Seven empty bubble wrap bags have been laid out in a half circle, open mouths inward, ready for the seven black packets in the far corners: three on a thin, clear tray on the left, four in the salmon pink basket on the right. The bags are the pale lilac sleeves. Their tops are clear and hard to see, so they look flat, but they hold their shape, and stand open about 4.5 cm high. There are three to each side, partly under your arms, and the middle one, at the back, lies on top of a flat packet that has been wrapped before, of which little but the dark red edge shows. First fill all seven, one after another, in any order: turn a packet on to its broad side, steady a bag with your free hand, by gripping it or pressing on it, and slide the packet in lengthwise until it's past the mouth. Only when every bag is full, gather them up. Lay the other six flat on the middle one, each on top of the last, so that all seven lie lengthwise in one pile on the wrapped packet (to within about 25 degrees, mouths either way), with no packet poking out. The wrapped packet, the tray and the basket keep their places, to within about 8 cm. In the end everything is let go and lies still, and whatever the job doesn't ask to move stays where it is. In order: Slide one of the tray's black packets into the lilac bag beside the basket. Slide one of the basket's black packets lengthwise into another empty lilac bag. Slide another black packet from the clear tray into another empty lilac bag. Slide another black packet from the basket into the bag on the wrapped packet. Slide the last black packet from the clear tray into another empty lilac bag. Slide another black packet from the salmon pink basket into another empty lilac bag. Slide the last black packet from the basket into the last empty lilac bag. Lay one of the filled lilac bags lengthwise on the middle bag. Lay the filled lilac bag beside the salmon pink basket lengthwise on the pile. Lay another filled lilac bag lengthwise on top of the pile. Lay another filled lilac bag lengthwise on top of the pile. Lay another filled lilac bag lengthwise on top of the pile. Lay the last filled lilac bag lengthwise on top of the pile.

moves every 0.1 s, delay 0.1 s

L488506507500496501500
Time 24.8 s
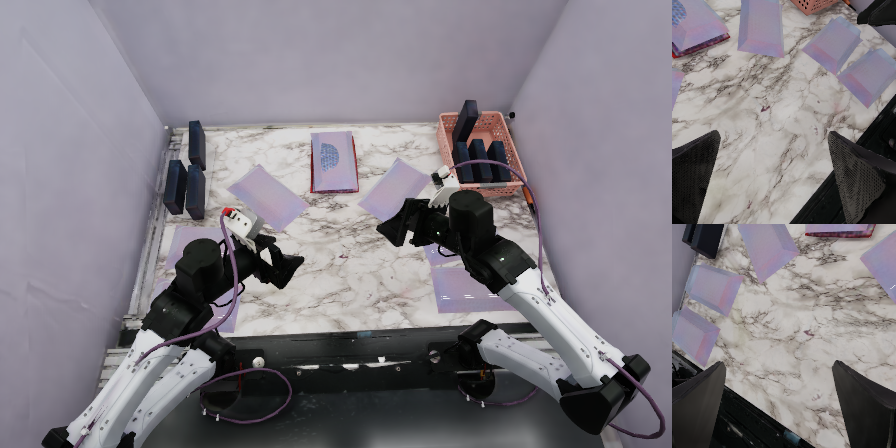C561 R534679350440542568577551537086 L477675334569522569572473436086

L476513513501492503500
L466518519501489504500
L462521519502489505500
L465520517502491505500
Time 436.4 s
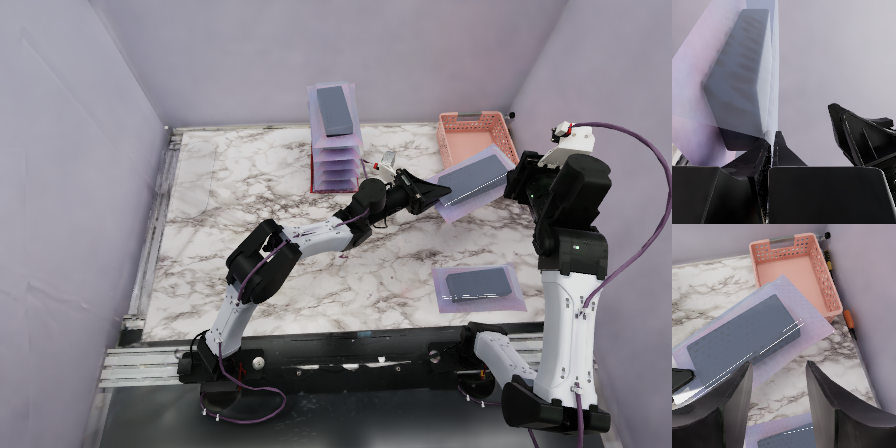C561 R597649364514530594599500486043 L566675372587487548488401495002

L460475522499474503498
L463473521500477502498
L460469522501477501498
L457468524502476501498
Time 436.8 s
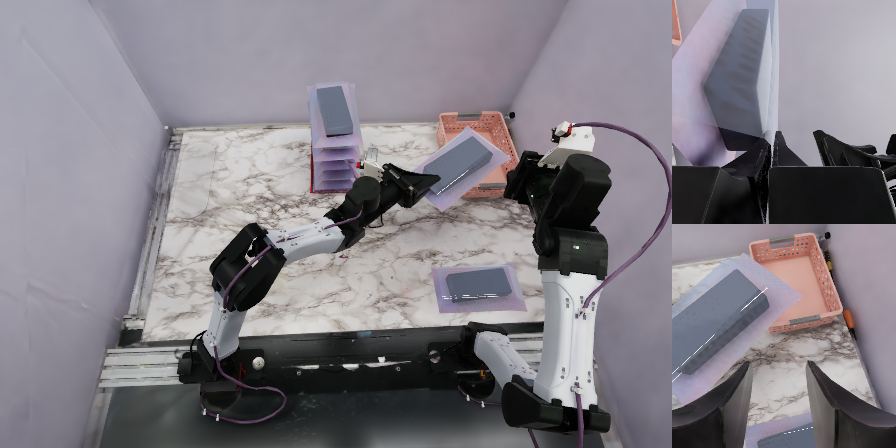C561 R597649364514530594599500486043 L558670377576490565491401495002

L460473522501477501498
L458472522501477501498
L457472522501476501498
L460475519500478502498
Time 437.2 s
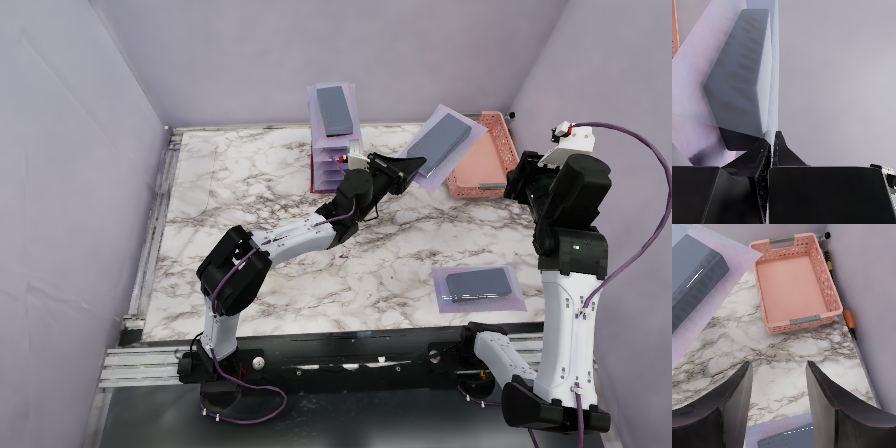C561 R597649364514530594599500486043 L549663384562489578492401493002

L457472520501477502498
L455469520501477502498
L459469518501479501498
L456464519502478501498
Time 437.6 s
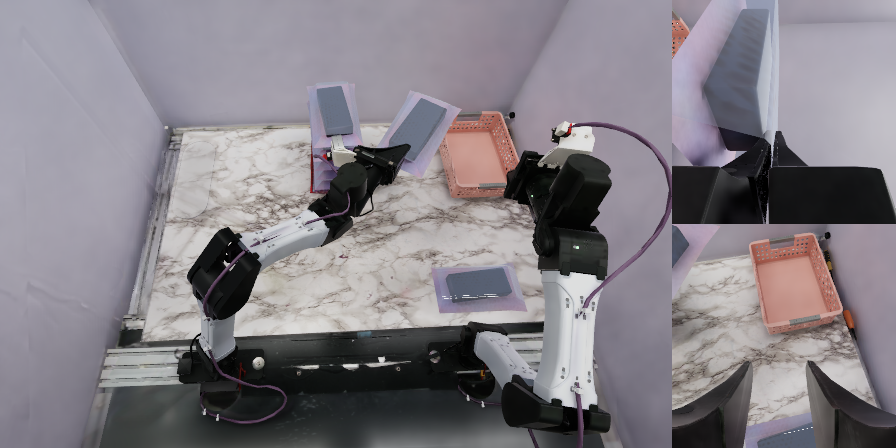C561 R597649364514530594599500486043 L539660390546491588495400493002

L455458519502477500498
L458457517503479499498
L454460518503479499498
L451466520502479499498
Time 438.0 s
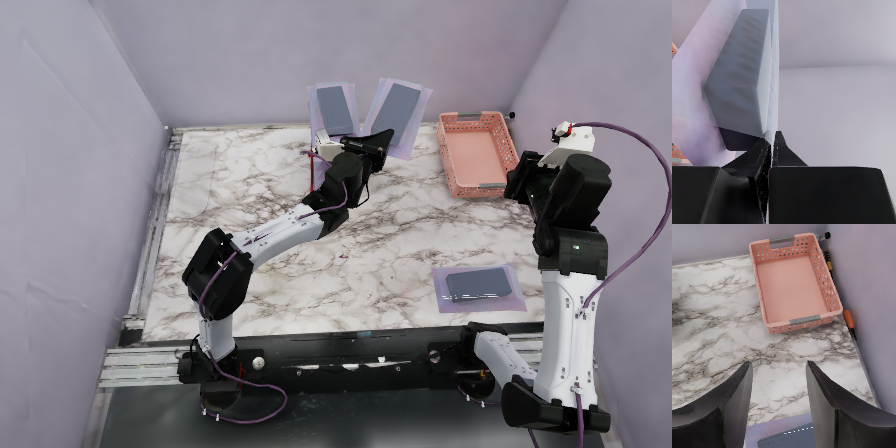C561 R597649364514530594599500486043 L530655397530492595497400492002

L450472521501479500498
L449476523501479501498
L450478523501479501498
L454482521501481501498
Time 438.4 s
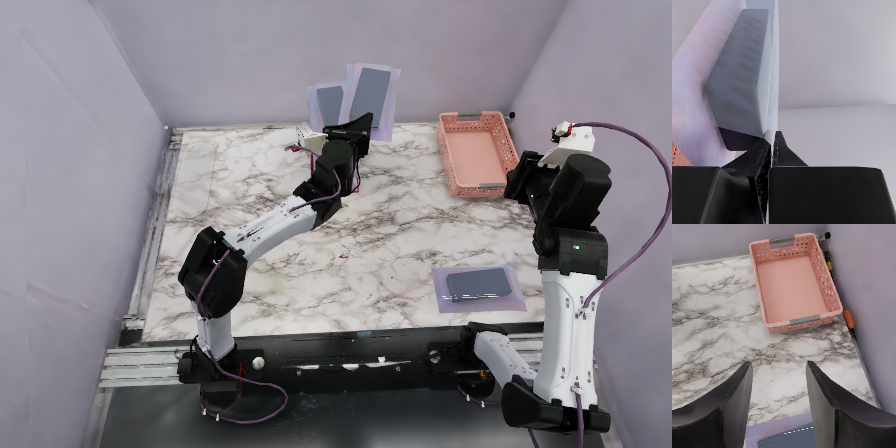C561 R597649364514530594599500486043 L517651405512491599498400491002

L463485516500484501498
L475497513499489502498
L485506511498492502498
L491513511497495503498
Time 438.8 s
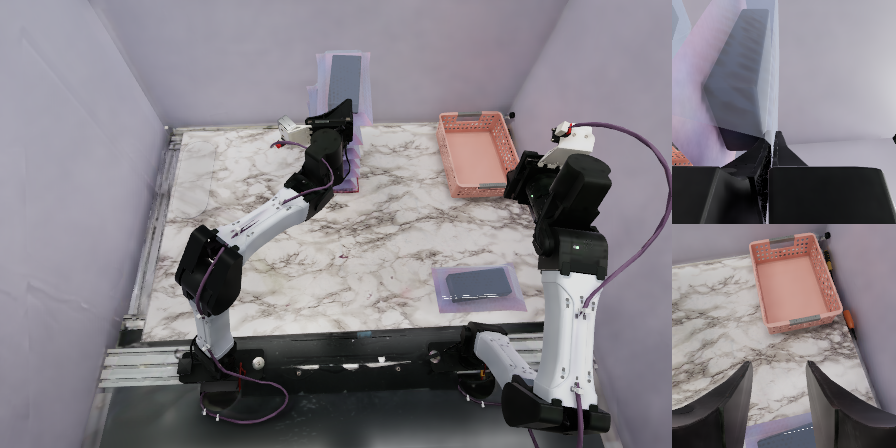C561 R597649364514530594599500486043 L507648411497490599497401490002

L493516511497496503498
L494514510497496502498
L494510508498497501498
L495508506498497501498
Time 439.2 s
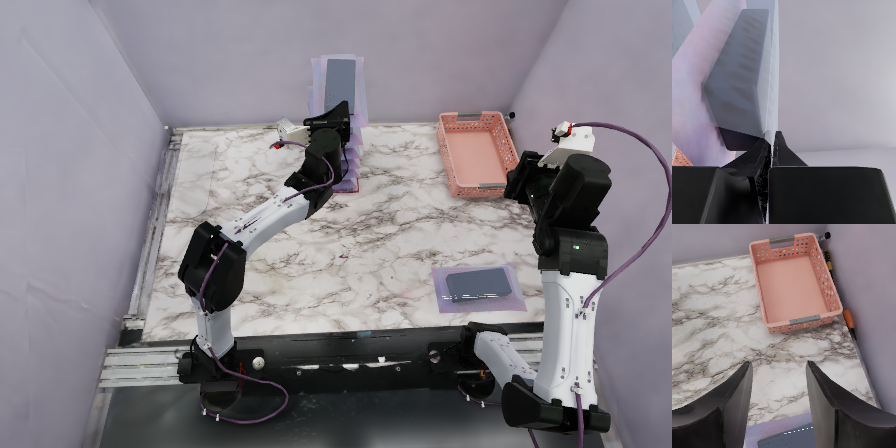C561 R597649364514530594599500486043 L505652414495492600499400492002

L495508505499497501498
L495508506499497500498
L495508506499497500498
L496506504
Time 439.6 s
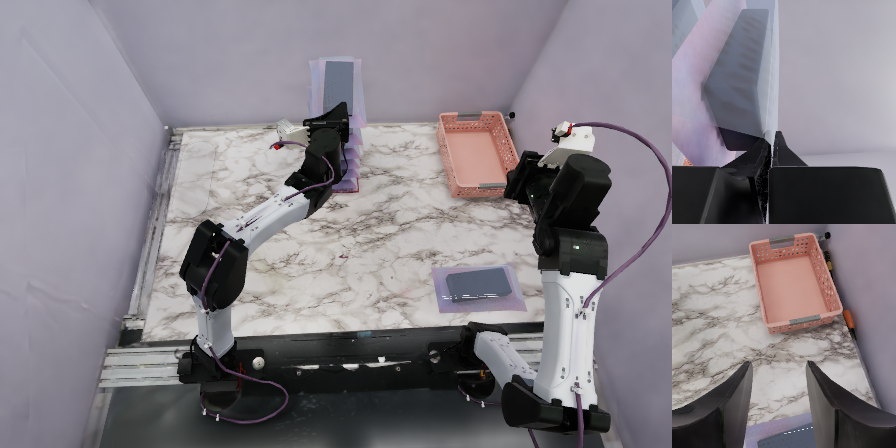C561 R597649364514530594599500486043 L504655415494493600500400493002

L496503503
L497500501
L497499500
L497499500
L497499500
L498499500
hold
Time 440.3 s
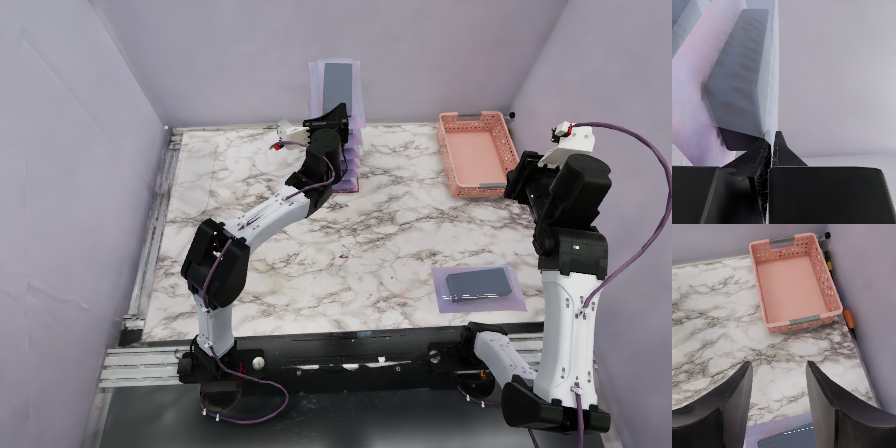C561 R597649364514530594599500486043 L504656416493494600501400494002

hold
hold
hold
hold
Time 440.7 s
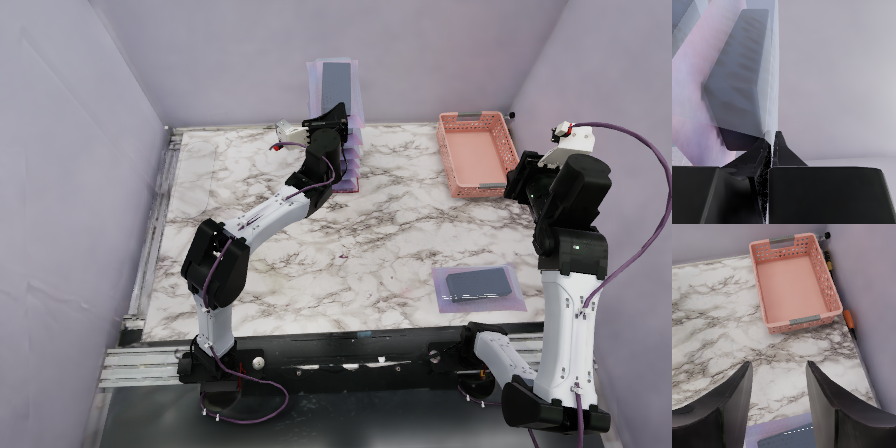C561 R597649364514530594599500486043 L503656416492494599500400494002

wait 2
L501508501498501500498
L501515502497500500498
L501522503496500500498
L500528504495500501498
L499526503495500501498
